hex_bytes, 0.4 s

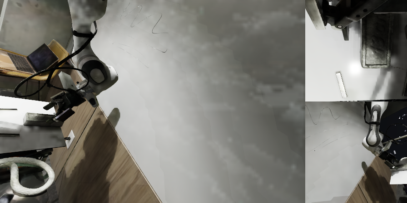R -260 425 479, -38 84 -40, 72 0 -69, 89. Camera 513, 16 24 96, 83 -55 0

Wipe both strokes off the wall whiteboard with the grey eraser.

8038027FD7FD7F68009A7
